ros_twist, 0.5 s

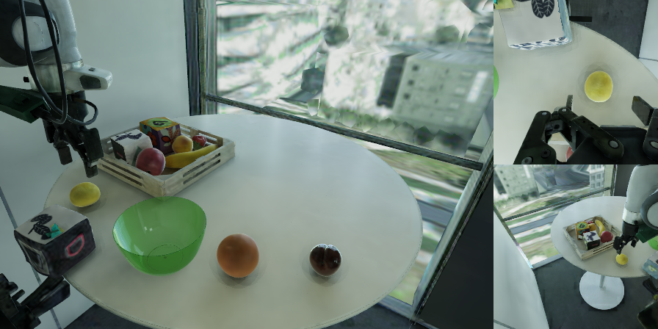R 419 175 96, -3 -1 -100, -4 100 0, 84. Camera 153 -404 430, 73 47 -49, 56 -83 4

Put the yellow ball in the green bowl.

twist: {linear: {x: -0.014, y: -0.002, z: -0.024}, angular: {x: -0.01, y: 0.00, z: 0.00}}
gripper: {position: 0.084}
